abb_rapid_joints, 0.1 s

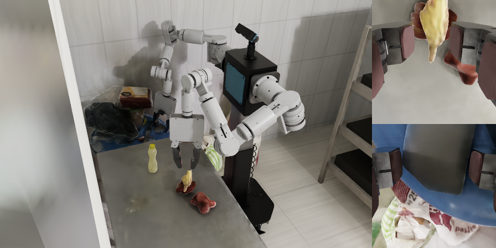R joints -2 47 -20 -101 74 72 24, 411 -435 -146, 13 -12 -99, 58 -80 17, 89. L joints -156 -83 127 -99 -61 140 47, 498 340 160, 3 2 -100, -91 42 -1, 53. Camera 909 1477 1232, -28 -78 -56, -94 34 0
T_ROB_R: MoveAbsJ [-2.5,46.9,-19.5,-100.7,74.2,71.6,24.2], vmax, fine, tool0;
T_ROB_R: g_MoveTo 89.2;
T_ROB_L: MoveAbsJ [-155.9,-83.2,126.5,-99.3,-61.2,140.3,47.2], vmax, fine, tool0;
T_ROB_L: g_MoveTo 52.9;

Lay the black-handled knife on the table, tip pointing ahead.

T_ROB_R: MoveAbsJ [-2.6,46.7,-19.6,-100.5,74.1,71.4,23.7], vmax, fine, tool0;
T_ROB_R: g_MoveTo 77.7;
T_ROB_L: g_MoveTo 52.6;
